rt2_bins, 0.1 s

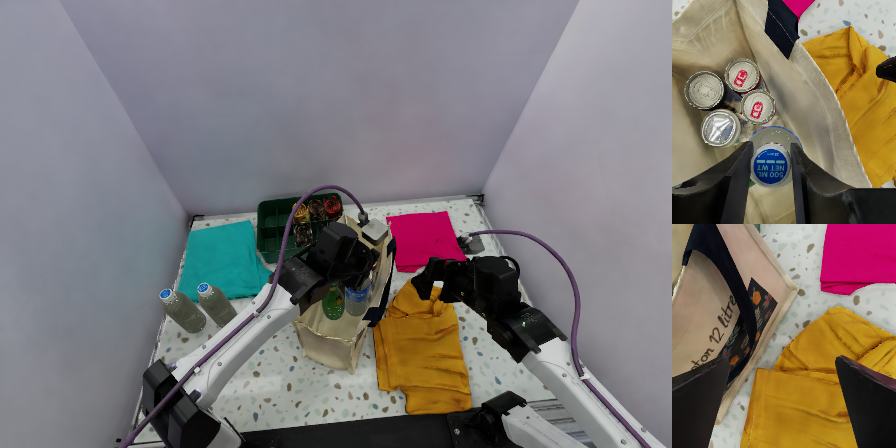R 300 -197 231, 83 28 -48, 14 -94 -32, 85. L 323 -29 263, 52 -60 -61, -75 -66 1, 29. Camera -42 51 901, 62 -4 -78, -9 -100 -2

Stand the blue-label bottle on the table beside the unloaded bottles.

0 128 128 128 128 128 128 0 127 129 142 127 127 128 255
